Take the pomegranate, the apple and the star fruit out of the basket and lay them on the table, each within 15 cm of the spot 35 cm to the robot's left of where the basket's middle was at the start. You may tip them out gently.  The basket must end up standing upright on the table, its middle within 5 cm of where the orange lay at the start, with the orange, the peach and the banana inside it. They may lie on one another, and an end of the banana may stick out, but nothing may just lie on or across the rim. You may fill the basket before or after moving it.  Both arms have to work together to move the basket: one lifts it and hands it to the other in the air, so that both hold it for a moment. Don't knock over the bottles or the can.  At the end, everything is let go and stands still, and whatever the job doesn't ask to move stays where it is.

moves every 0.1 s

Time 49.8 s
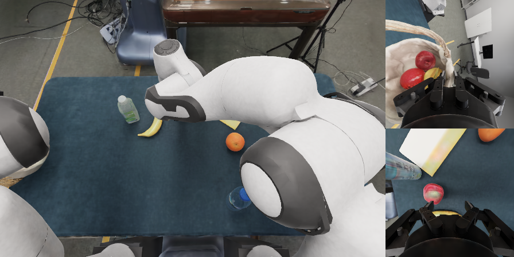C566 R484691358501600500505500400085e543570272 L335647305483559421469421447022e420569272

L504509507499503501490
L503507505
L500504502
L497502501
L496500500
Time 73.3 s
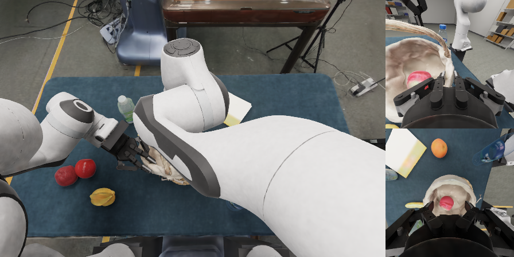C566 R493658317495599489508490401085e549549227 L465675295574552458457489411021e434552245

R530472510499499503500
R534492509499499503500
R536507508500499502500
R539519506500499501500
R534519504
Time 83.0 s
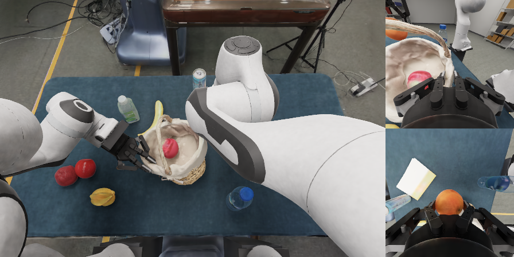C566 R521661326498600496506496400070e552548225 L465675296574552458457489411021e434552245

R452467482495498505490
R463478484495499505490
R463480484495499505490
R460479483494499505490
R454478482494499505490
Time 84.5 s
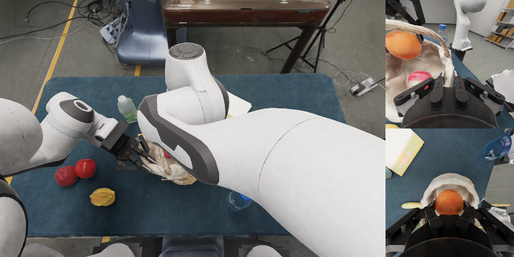C566 R491665317492599486509487401070e548550232 L465675296574552458457489411021e434552245

R491531488
R493525489
R495521490
R496517491
R497515492
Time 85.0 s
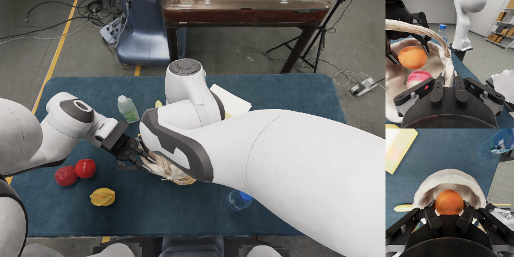C566 R489674315491598485509486401070e548551237 L465675296574552458457489411021e434552245

R498513493
R498512493
R498510493
R498510493
R497512493
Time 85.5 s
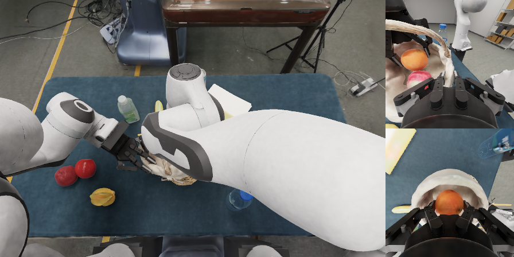C566 R489677315491599486508486401070e547551238 L464675295574552457457488411021e434552245

R497513492
R496511492
R496510492 L501498501
R496508492 L501498501
R495508493 L501498501
R495507493 L501498500
R495507493 L501498500
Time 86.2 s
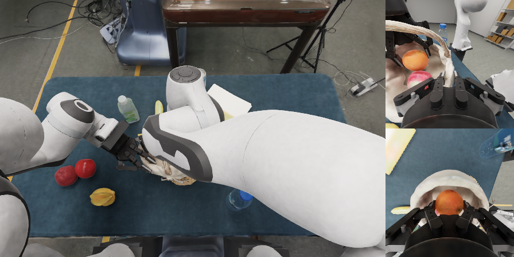C566 R489678315491599486508487401070e547551239 L464676296574552458457488411021e434552245

R496507493 L501498500
R496506493 L501498500
R496506493 L501498500
R496506494499499500515 L501498500
R496506494499499500515 L501498500
R496506494499499500515 L501498500
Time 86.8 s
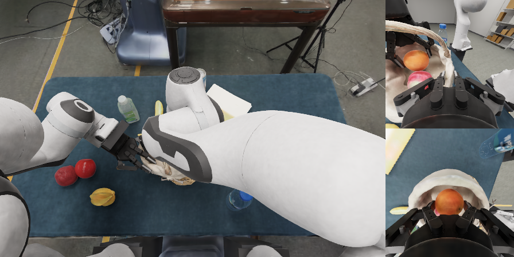C566 R489679314492599486509486401080e547551239 L465675296574552457456489411021e434552245

R496505495500499501509
R499501498
R502497501 L499501498
R503494502 L499502498
R503494502 L499502498
R503494502 L499502498
R504494502 L499502498
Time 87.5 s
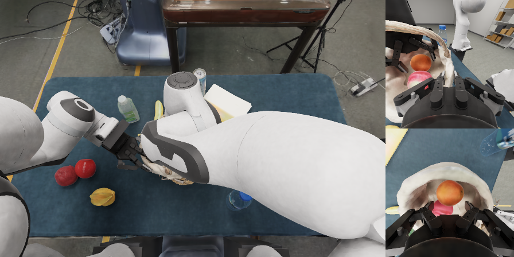C566 R487681312491599485510486401085e547552240 L465675296574552457456490411021e434552245

R504494501 L499501498
R504483503
R504472503
R505459504
R505450505
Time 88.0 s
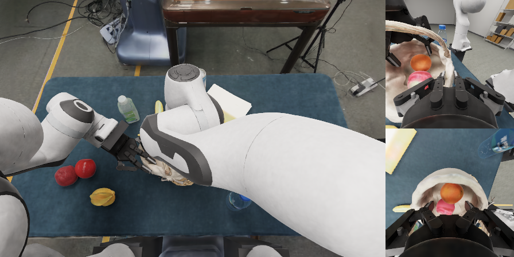C566 R489674315491599487508487401085e548550236 L465675295574551457456489411021e434552245

R507444507
R509441507
R508445511498494501475
R506449515498490502475
R498467521498483503478
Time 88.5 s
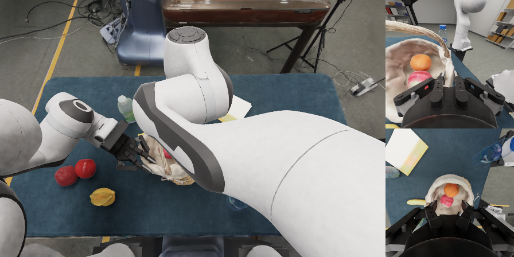C566 R492652319492599487512488401064e549549227 L465675295574552458457489410021e433552244

R491485525498478503493
R486500528498474503500
R482511531498472502500
R480517534497471501500
R478519535497470501500
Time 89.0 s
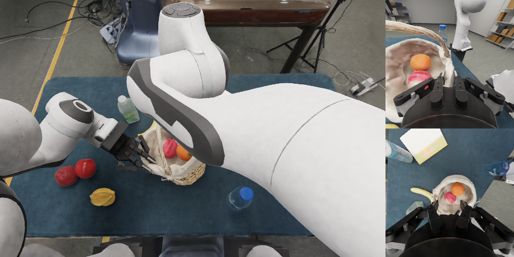C566 R488648327492599487541492409060e549550234 L465675295574552458457489410021e433552244

R476518535497470501500
R475516535497470501500
R475514535498470501500
R476514535498470501500
R476514534498470501500
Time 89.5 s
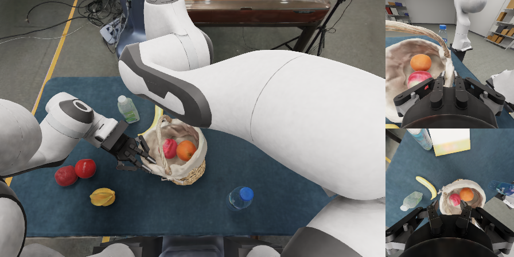C566 R482651338495599485570493429060e547555249 L465675295574552458457489410021e433552244

R477515534498470501500
R476517535498470502500
R476519535498470502500
R476524536498471502500
R476529537499471501500
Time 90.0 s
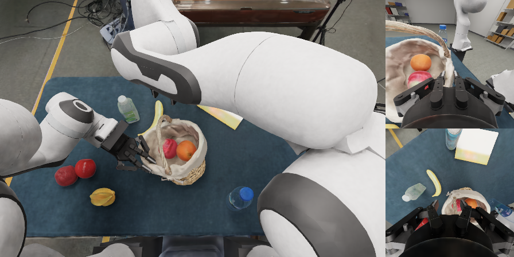C566 R475654348497599485590496458060e544562262 L465675295574552458457489410021e433552244

R475536537499472501500
R475542537498473501500
R479538530498479501500
R481542528498481501500
R483545527498483500500
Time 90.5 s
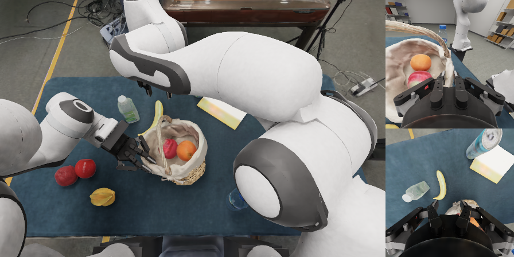C566 R469665358499599484599498484060e540574275 L465675295574552458457489411021e433552244

R483548527499482500500
R485540521499487500500
R485543521499487500500
R486544522499488500500
R487545522500487500500
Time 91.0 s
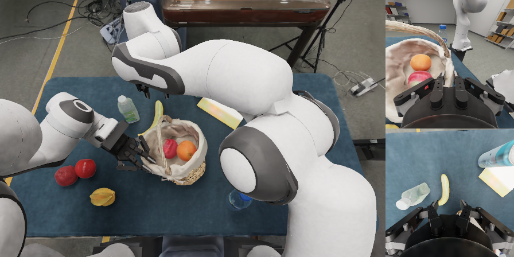C566 R465677364500599484600500499060e536584282 L465675295574552458457489411021e433552244

R489541520500490500500
R490539518500491499500
R491535517501492499500
R492531516501492499500
R493528514501492499500
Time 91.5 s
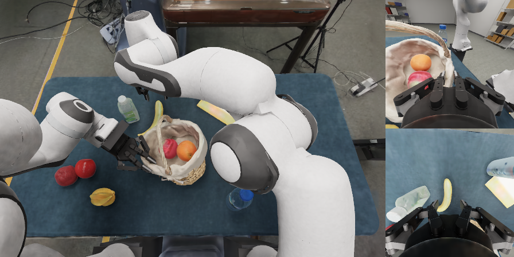C566 R462686368500599484600501507060e533592287 L465675295574552458457489411021e433552244

R494526513501493499500
R495523511501494498500
R496523510500495498500
R496523509500495498500
R497523509500495498500
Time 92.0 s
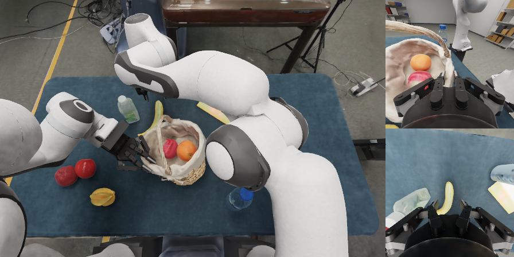C566 R461689370500599484599502510060e532597288 L465675295574552458457489411021e433552244

R497523508500495498500
R498520506500495498500
R499518505500496498500
R500516504500497497500
R500514504500497497500
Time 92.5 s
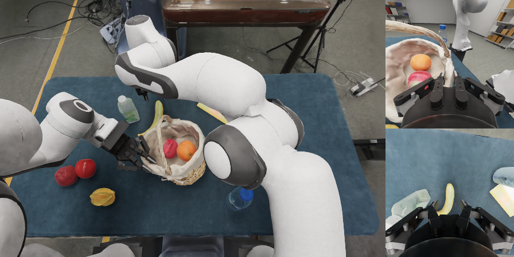C566 R460691371500599484599502512060e531599289 L465675295574552458457489411021e433552244

R500514504500497497500
R500514503500497497500
R499514503500498498500
R499511503
R500505502
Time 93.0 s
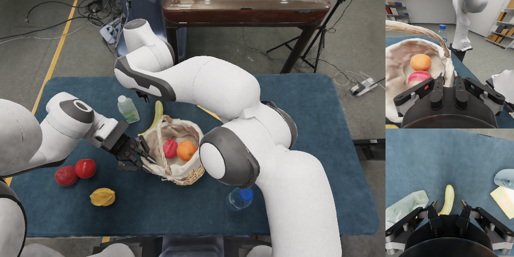C566 R460695372502599484599500514060e529602289 L465675295574552458457489411021e433552244

hold
R501496501
R501495500
R501496498
R500498497
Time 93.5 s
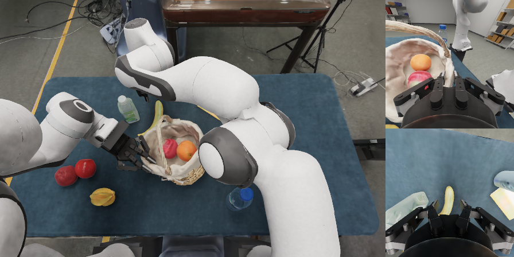C566 R460695373502599484599500514060e529603290 L465675295574552458457489411021e433552244

R500498497
R501498497
R501498497
R501499497
R501499497
R501499497
R501499497
R501499497
R501499498
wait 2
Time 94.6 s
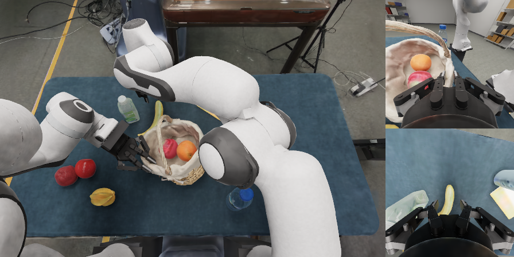C566 R460694372503599484599499515060e529602289 L465675295574552458457489411021e433552244

R501501501
R501501502
R501501502
hold
hold
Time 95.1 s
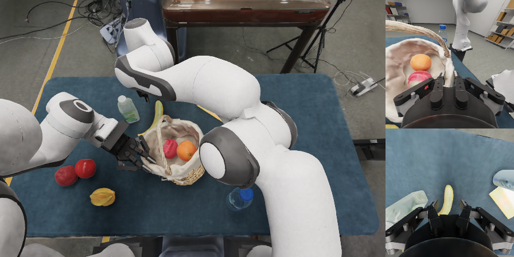C566 R461694372503599484599499515060e529602289 L465675295574552458457489411021e433552244

R498501500
R498501500
R498501500
R496509503
R494517507
R494526507
R494535507
R495540508
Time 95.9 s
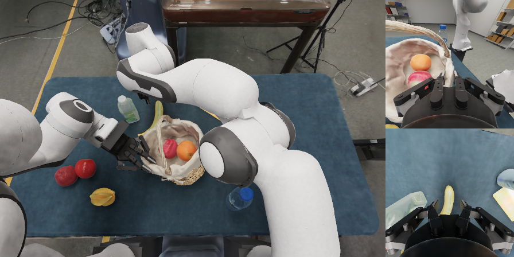C566 R460700372502599483599500514060e529605290 L465675295574552458457489411021e433552244

R495541509
R496538509
R495534510
R495526510
R496520511
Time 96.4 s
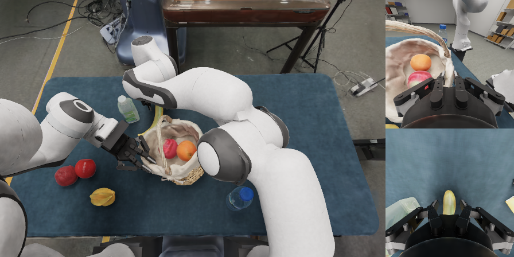C566 R460711371501598482599501513060e528610292 L465675295574552458457489411021e434552245

R496513511503499499460 L500495499495501502490
R497508511503499499460 L500489497490501504490
R505497509504499499460 L500483495486502506490
R512490506505499499460 L499479494483504507490
R520480506506499499469 L498479494483504507490
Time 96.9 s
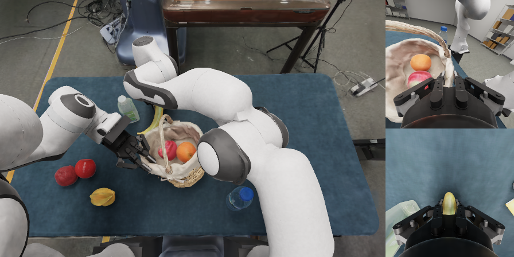C566 R460711373500599485599502513031e529610292 L465671295571550451458475413021e434552245

R531470506506499498469 L498480494484504507490
R535462506506499498470 L498484494486504506490
R537458506506499498490 L498487493488504505490
R537457505506499498490 L498490493490504504490
R535459504506498498490 L498491494491504503490
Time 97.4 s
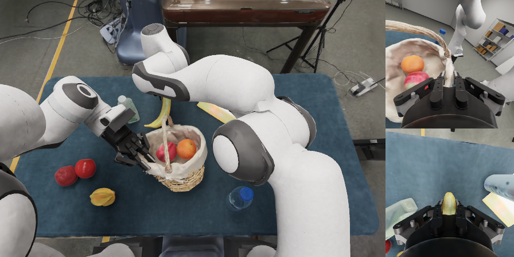C566 R471698378500600492599501511030e536597290 L465666294567547443459460418021e435553246

R525472501504498499490 L497493494493503502490
R524472502504497499490 L497495495495503502490
R524471503505497499490 L497496495497503501490
R526467505505497500490 L498496495498503500490
R521473504504497500490 L498496495498503500490
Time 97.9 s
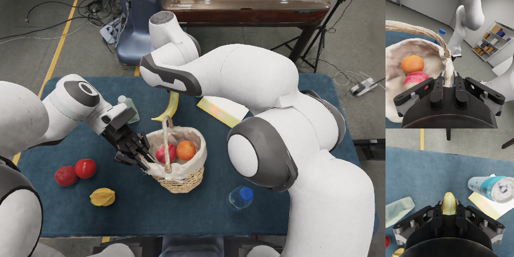C566 R480687380501600498599499510030e542586285 L465665294566546441458457420021e436553248

R523470502505497500490 L498496495498502500490
R524468500506497500490 L498496497
R527464500507498500490 L498497498
R522471498505498500490 L498498499
R523468494507498500490
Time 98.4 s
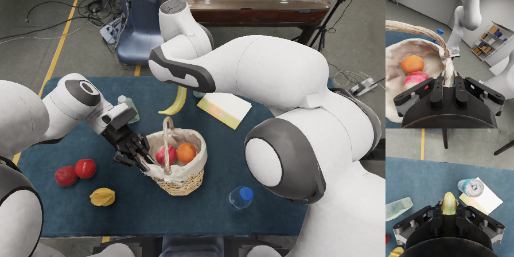C566 R489676382500600505600499509030e547577280 L465664293565545439457455422021e436553248

R524467491508497500490
R526463489509497500490
R521471489507498500490
R523469486508498500490
R523467483510498500490
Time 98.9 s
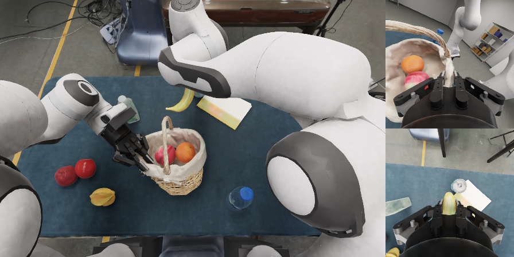C566 R497665380500599516600498509030e551567270 L464664293565545439457455421021e436553248

R525464480511498501490
R520471482508498500490
R520469478509499500490
R519467476510499501490
R521464475511499502490
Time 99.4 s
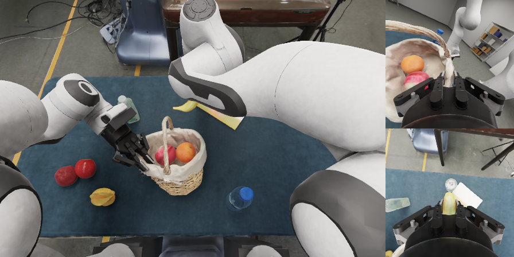C566 R505655375500596529600498508030e553557255 L465664293565545439457455422021e436553248

R518465465511499501490
R515467458511499500490
R508474461509499500490
R499484457507499500490
R491491456505499500490
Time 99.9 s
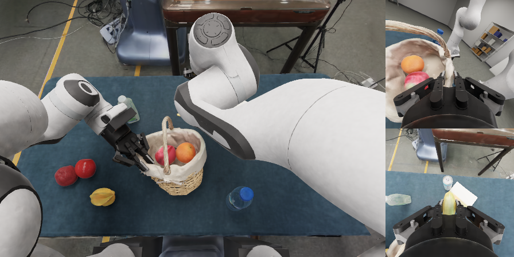C566 R509647362499592540600498507030e551550236 L465664293565545439457455422021e436553248

R489495465503499500490
R485497464503499501490
R481498463503500501490
R481497469503501502490
R479497466503501502490
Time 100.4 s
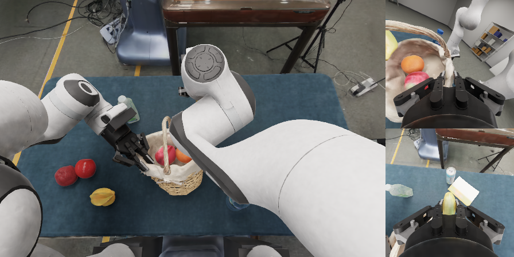C566 R505650349500591542600496508030e549549225 L465664293565545439457455422021e436553248

R479495466503501502490
R480495468502501502490
R482494471
R483493476
R485492481503501502490
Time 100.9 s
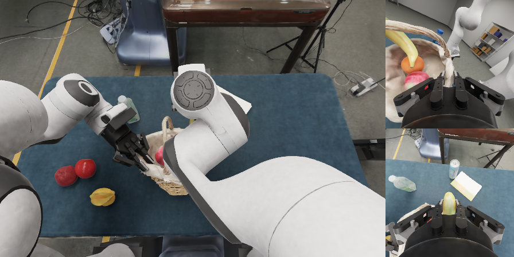C566 R501652338500590543600496508030e547549216 L465664293565545439457455422021e436553248

R486492484503501502490
R486492487502500502490
R487491490
R487491491
R487491492
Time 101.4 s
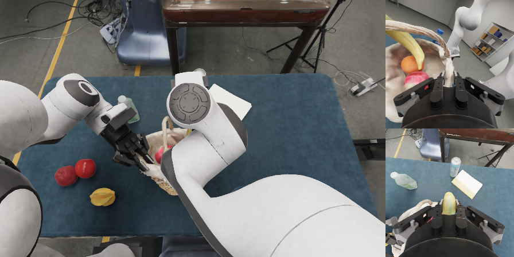C566 R500652333500590544600496508030e547549212 L465664293565545439457455422021e436553248

R486491491
R486491491502501502490
R487490493502501502490
R489490496502501502490
R490490498
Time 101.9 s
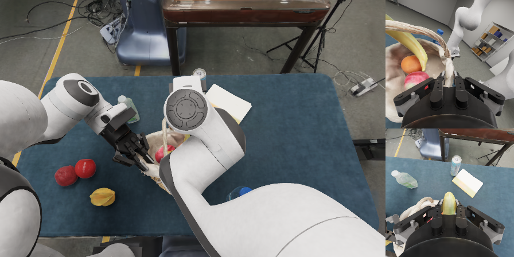C566 R499653331500590544600496508030e547549211 L465664293565545439457455421021e436553247

R490490499
R490490499
R491491499
R493492500
R495495501
